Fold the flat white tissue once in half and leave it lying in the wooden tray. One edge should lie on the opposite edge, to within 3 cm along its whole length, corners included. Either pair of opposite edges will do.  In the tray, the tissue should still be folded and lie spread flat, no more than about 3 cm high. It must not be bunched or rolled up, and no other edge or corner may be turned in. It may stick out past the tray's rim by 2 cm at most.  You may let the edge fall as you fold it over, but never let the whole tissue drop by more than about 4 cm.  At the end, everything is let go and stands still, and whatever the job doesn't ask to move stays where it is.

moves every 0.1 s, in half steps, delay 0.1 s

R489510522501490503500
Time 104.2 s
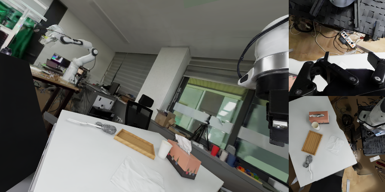C495 R576488304514598487420503440089e631389216

R478522543501478504500
R460544582501462509491
R446560613501448509491
R437578637501440511487
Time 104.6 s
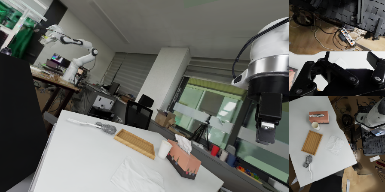C495 R572491310512599491427503432083e629387222

R428592651499436510494
R424604657499438510488
R424614659498440508493
R426622659498444506488
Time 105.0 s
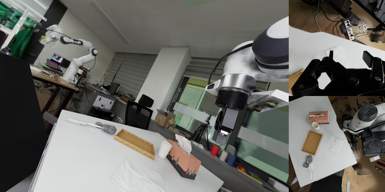C495 R563503329506600497450500413068e617380244

R426626657500448506493
R427632655501454504488
R427636653501460504493
R429640650501468504488
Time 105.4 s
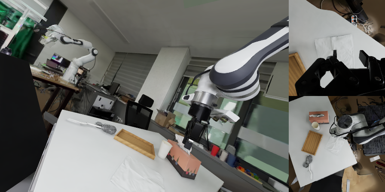C495 R553521349503600499473500404054e601382272

R429644648501474504492
R434648645499482504490
R435650641499488504500
R443640625499492504500
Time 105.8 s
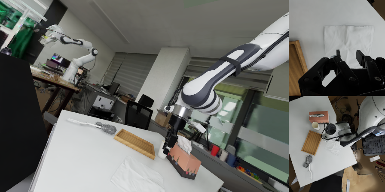C495 R544540367503600500484500401042e588396294

R447630609
R458600583
R465574567
R475542547
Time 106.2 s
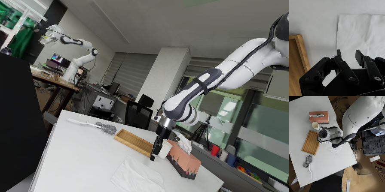C495 R538559379503600499486499401040e580412309

R484518533
R491504522
R493496515
R496496511
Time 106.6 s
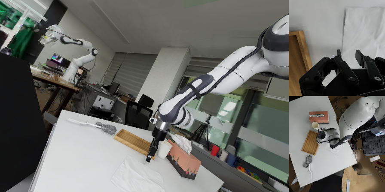C495 R536563383502600499486500401040e578417312

R498498506
hold
hold
R499502497
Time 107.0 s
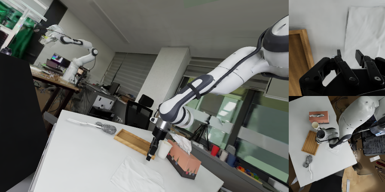C495 R536562385501600500487500401040e579417313

hold
hold
hold
hold
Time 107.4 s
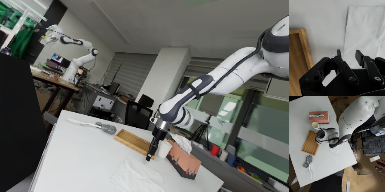C495 R536562384501600499487499401040e579417313

hold
R500506500
R500512500
R500512500
R497516501
R497516503
R497514503
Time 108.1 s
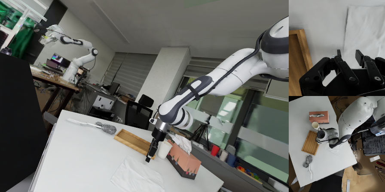C495 R536564384501600499487499401040e579418313

R497516503
R494516505
R494514505
R494516505
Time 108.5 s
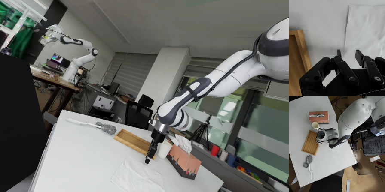C495 R536566384501600498487498401040e578420314

R494518505
R494514505
R494516506
R496518507
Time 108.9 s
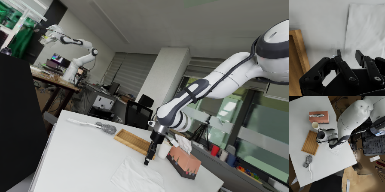C495 R535568384502600498487498401040e578421315

R496514507
R496516505
R496518505
R496516505
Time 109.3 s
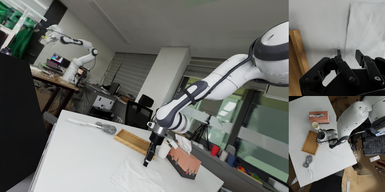C495 R535570384502600498487498401040e578423316

R496518505
R496518505
R496514505
R496516505
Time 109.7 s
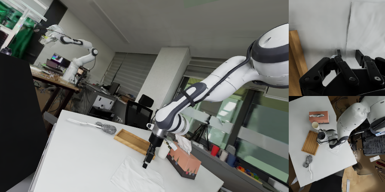C495 R535572384502600498487498401040e577424316

R500500500500500500500
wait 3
R501500498500500500461
R501500498500500500461
R501500498500500500464
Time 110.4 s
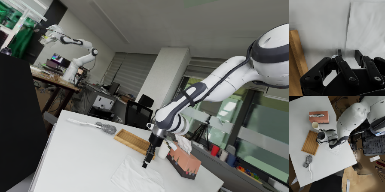C495 R535572384501600498487498401032e577424316

R504502499500500500473
R506504495498500499483
R506502495499500497492
R506502495499500497492
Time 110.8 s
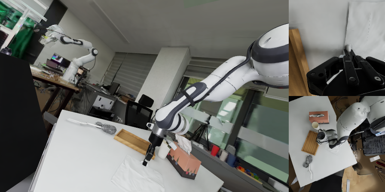C495 R535572385501600498487498401009e577424316

R506502495499500497492
R505490497
R504476499
R506448506
R507422513
R504424514
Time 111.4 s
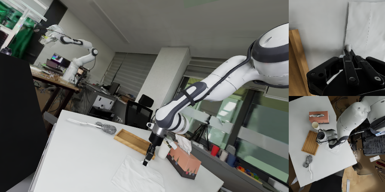C495 R535570385501600497487497401009e578423316

R503438509
R503458503
R505476497
R506482495
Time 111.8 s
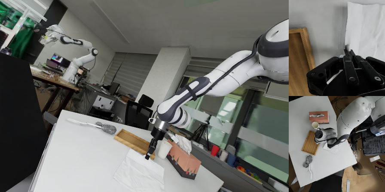C495 R535564387501600497487497401009e579420315

R505484497
R505482497
R505484497
R505488497
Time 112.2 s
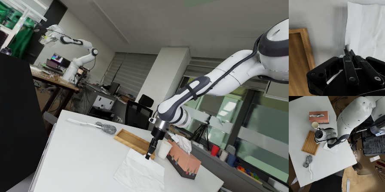C495 R535563386501600497487497401009e579419314

R504494499
hold
R502502501
R501504503
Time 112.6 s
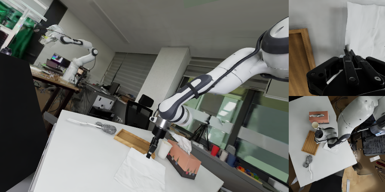C495 R535561386502600497487497401009e580418313

R501504504
R499502504
R499502504
R497502503
R497502503
R497502503
R497502503
R497502503
R497502503
R497502503
R497502503
R497502503
R482484509506498500492
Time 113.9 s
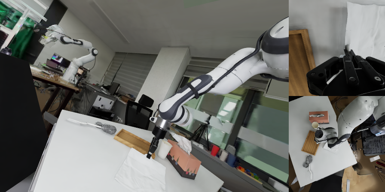C495 R536561386502600497487497401009e579418313

R466468517510496501492
R444438533521494500492
R429412545527492500492
R426394563536492499492
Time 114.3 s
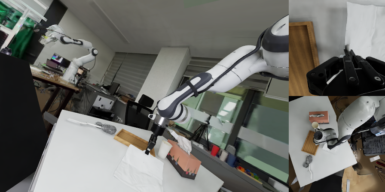C495 R531557389502600502491503400009e578417312

R426388576540492500492
R436394591542494498492
R443402602544496501492
R456418616546498502492
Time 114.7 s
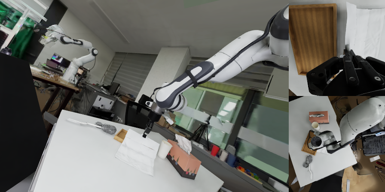C495 R520541401503598522497522403009e573414306

R465428625546500502492
R481450636544502501492
R493470644544502501492
R496496647537502501492
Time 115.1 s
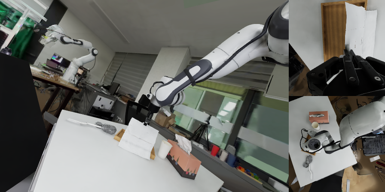C495 R516528418503590543498543410009e570416305

R496514649533500502492
R490532639527500502492
R486546632524500503492
R485564608520500504492
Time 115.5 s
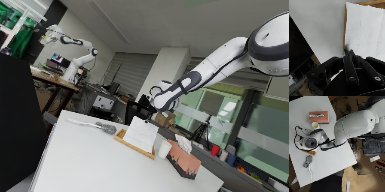C495 R518528437505583555499556417009e567427310

R483576589515500505492
R484578560511500505492
R484572539508500507492
R484556505506500506492
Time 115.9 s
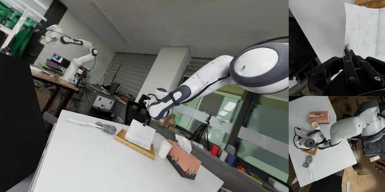C495 R518538447506580559499560420009e566441316

R486538479505500506492
R488526452505500506492
R490520430503500505492
R497526409
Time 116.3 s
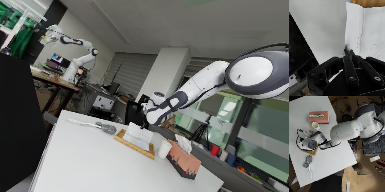C495 R515545445504579561499561421009e564446316

R505528397
R510534392
R514538393499504504492
R516540400499504504492
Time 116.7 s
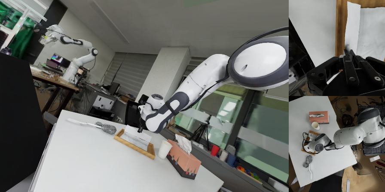C495 R513551434504578562500562422009e558443310

R516540407498504506492
R515538419496504505492
R514536429496502505492
R513530443
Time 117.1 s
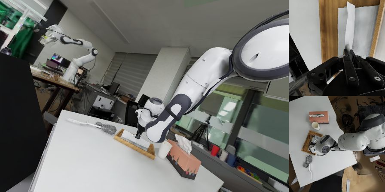C495 R513558422504578562500562421009e552442303

R512526454
R511516470
R510510480
R508504488
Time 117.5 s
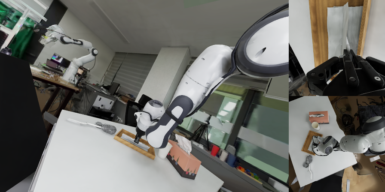C495 R514561416504579561500561421009e550442300

R507502492
R506502494
R507502492
R507502492
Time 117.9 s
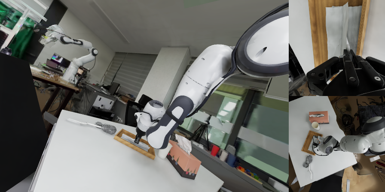C495 R514562416504579561499561421009e550442300

R504502493
R501500496
hold
hold
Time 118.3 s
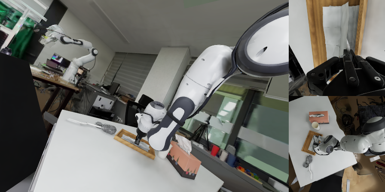C495 R515562415503579561498561421009e550442299

hold
hold
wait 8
R501500498500502500519
R501500498500502500519
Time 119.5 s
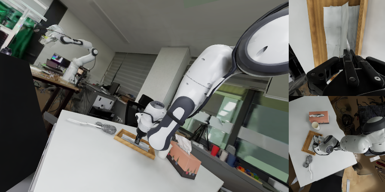C495 R514562415503579561498561421009e550441299

R501500498500500500518
R501500498501500498509
R500486485501500498512
R499470475498500499511
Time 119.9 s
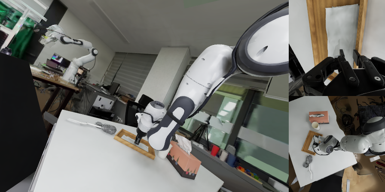C495 R515562415503579561497561421029e550441299

R500444460498500499525
R501426448496500501517
R503410442494500500524
R506404439490500499515
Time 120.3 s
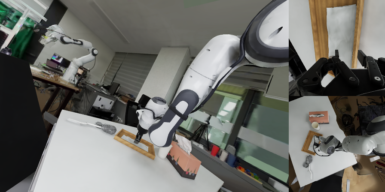C495 R513555411502579561497561421054e549435295

R511408445489500496513
R513414450487498494507
R511442464489496495505
R510468474491496495500
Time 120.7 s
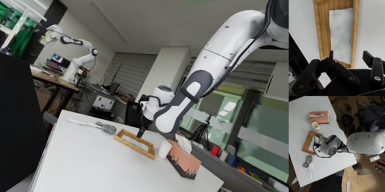C495 R513542404502581558495558419071e553422291

R509488486495496496500
R506500494497496495500
R504504499497494495500
R502500501497494495500
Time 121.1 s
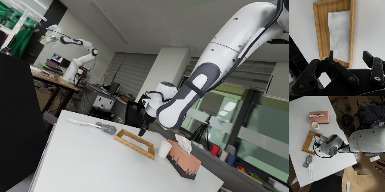C495 R514540401503583556495556418071e555417289

R499498504
R500496506
R500494506
R498496506
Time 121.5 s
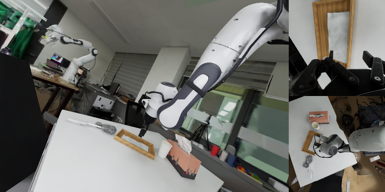C495 R515540401503583555497556417071e556417290

R496498505
R495502503
R497502503
R497504501
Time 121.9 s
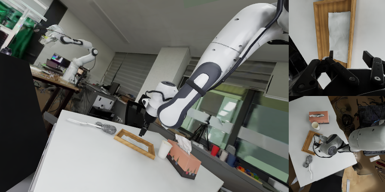C495 R514539401503583555498555417071e556416290

R499504502
R499504502
R499504502
R499504502
R499504502
R499504502
R499504502
R499502504
hold
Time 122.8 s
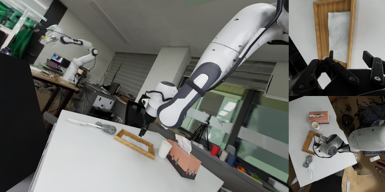C495 R514540401503583555498555417071e556417290

hold
hold
hold
hold
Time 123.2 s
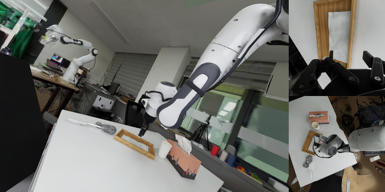C495 R514540402503583555498556417071e556417291

hold
hold
hold
hold
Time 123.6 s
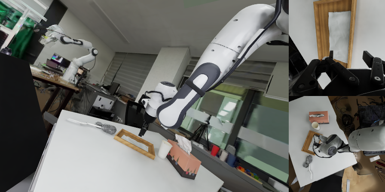C495 R514540402503583555498556417071e556417291

hold
hold
hold
hold
